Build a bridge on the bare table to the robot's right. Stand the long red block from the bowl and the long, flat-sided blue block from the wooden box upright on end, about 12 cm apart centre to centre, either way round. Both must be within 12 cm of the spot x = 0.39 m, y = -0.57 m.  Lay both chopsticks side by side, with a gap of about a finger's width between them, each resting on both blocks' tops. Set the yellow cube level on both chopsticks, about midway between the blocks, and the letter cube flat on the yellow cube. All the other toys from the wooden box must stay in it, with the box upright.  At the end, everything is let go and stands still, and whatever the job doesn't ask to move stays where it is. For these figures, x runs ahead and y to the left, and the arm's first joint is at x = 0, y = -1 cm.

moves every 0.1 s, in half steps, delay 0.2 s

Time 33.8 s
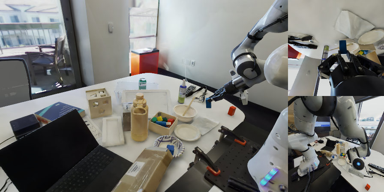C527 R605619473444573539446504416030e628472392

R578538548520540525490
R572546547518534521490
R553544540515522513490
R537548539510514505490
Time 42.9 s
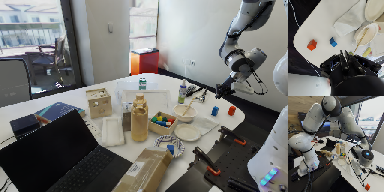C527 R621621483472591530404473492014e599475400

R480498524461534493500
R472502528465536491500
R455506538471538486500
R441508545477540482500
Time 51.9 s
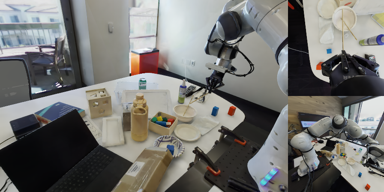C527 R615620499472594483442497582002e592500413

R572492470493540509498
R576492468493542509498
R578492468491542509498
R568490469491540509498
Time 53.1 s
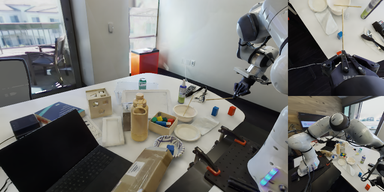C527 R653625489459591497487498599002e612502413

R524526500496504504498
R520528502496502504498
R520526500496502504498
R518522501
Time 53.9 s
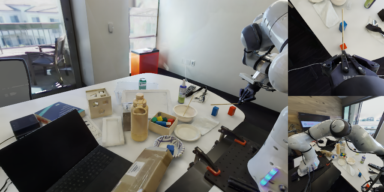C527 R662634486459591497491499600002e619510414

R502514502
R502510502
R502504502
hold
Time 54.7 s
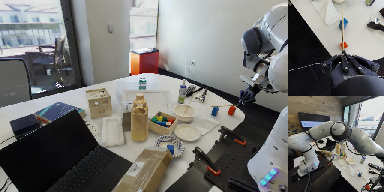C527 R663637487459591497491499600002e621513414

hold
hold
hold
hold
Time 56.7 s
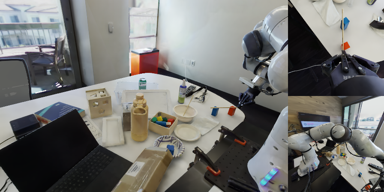C527 R662640485456590495491501600002e622516414

R507506510
R507506510
R507506510
R503504508
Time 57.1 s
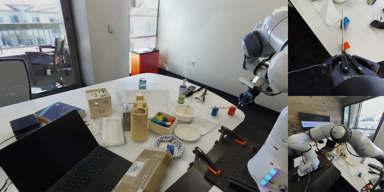C527 R662641485456590495491501600002e622516414

R500504506
hold
hold
hold
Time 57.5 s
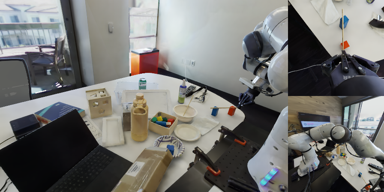C527 R663641486457590497492500600002e623517414

hold
hold
R500500498500500498538
R500500498500500498538
R500500498500500500534
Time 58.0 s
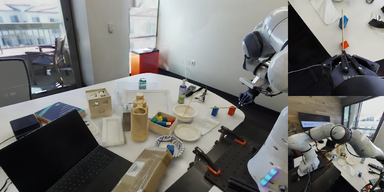C527 R663641486457590497493500600002e623517414

R498498498498500500525
R498498498498500500515
R498496498500500500506
R498496498
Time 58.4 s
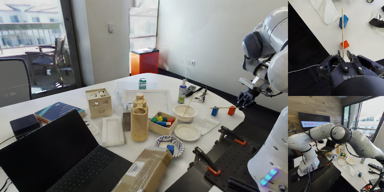C527 R663642486457590497493500600037e622517414

R498496498
R500496498
R500496498
R500496498
R500496498
R500496498
R500494498
R500490498
R500478498
R498466496
R496442496
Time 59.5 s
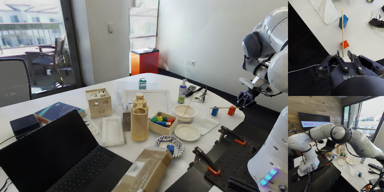C527 R663641487458590497493500600040e622516414

R491422493
R473410494498494500482
R457406493500488498482
R431424493500476494486
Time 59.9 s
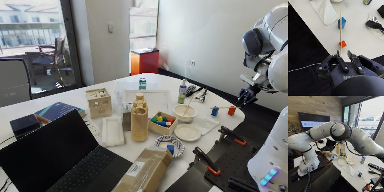C527 R664635488459591499493498600038e620513414

R411444491501468490500
R419466488501470490500
R419482488503468488500
R423488490505466486500
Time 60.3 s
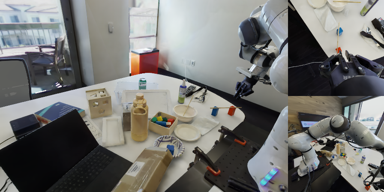C527 R655624491461592497484497599021e613504414

R429490491507466485500
R425486496507464485500
R422484498507462483500
R428482497507462485500
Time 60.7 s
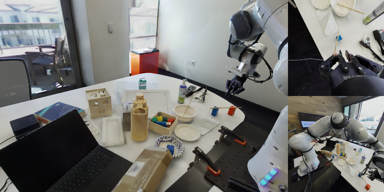C527 R641623493468595494470495595021e602499413

R426482500509462483500e450456480
R424482500509462483500
R428484499507464485500
R422484502507462487500
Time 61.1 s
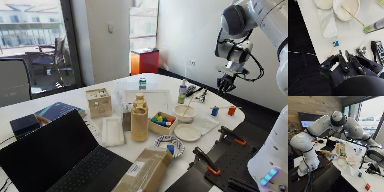C527 R629621496477597494454495589021e593495411

R420484504509460485500
R424484504509462487500
R420484504509462485500
R418484506507462485500
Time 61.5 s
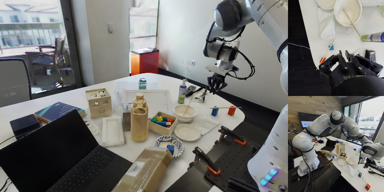C527 R616620498485599494440495580021e585492409

R424484506507464485500
R424494508507464487500
R429502509507466487500
R438508509505468490500
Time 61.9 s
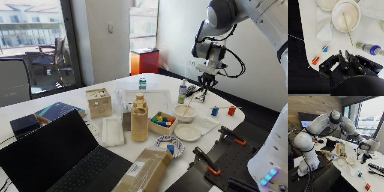C527 R602618500492600497428497569021e577490406

R452518508505474492500
R466526507503480492500
R478532506502484494500
R486532507502486494500
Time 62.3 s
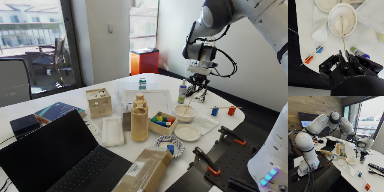C527 R591619501496600499420498560021e571491404

R491530509502488494500
R495522512502490494500
R495522514502490496500
R495522514502492496500
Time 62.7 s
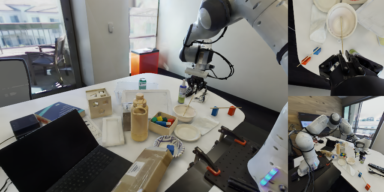C527 R588622501498600499418499558021e570492404

R495524516502492496500
R493526517502492496500
R495524516500492496500
R497520516500494496500
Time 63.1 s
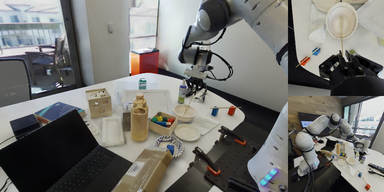C527 R587624501498600500418499557021e569493404

R499516518502494498500
R499512516502494498500
R499510516
R499510516
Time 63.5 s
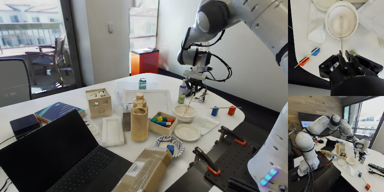C527 R586626501499600499417499556021e569494404

R501510514
R503508510
R504504506
R504500504
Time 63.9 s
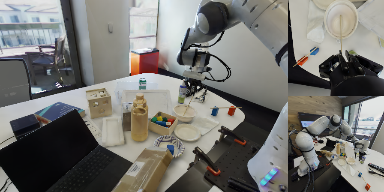C527 R586626502500600500416500555021e569495405

hold
hold
R498498496
R498498496
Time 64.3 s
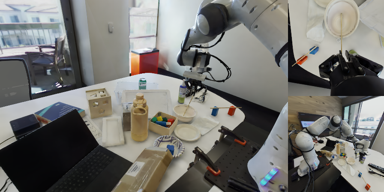C527 R587627503500600500416500554021e569496405

R498498496
R500498496
R500498496
R500498496
R500498496
R500502496
R502504498
R504512500498502500500
R506518500
R506520502498504500500
R506522504
R507524510
R505524514
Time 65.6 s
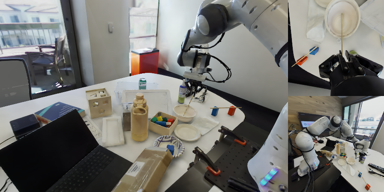C527 R587628502500600500416500554021e570497406

R503522514
R503520514
R501516514
R499512512
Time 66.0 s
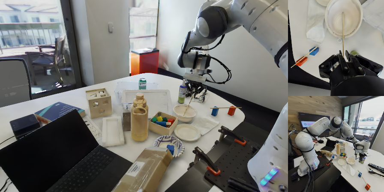C527 R588631503500600499416501554021e570499406

R499510512
R499508510
R499508510
R499508508
